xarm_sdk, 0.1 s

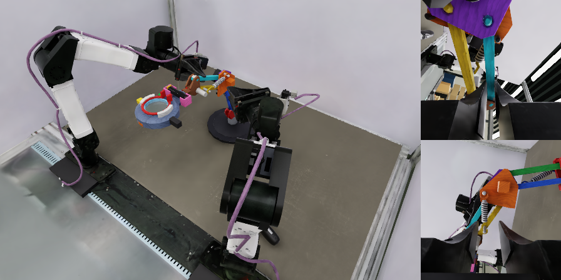R 340 -51 267, 62 78 4, 14 -6 -99, 34. L 313 44 300, 12 -99 -8, 42 -3 91, 11. Camera -230 -399 776, 54 42 -73, 60 -80 -1
right.set_servo_cartesian([340.2, -51.1, 267.3, -87.6, -8.2, -38.8])
right.set_gripper_position(334)
left.set_servo_cartesian([313.5, 43.8, 299.8, 95.3, 24.1, 8.9])
left.set_gripper_position(110)

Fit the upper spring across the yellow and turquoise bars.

right.set_servo_cartesian([340.7, -82.1, 269.5, -87.2, -12.7, -40.4])
right.set_gripper_position(335)
left.set_gripper_position(0)
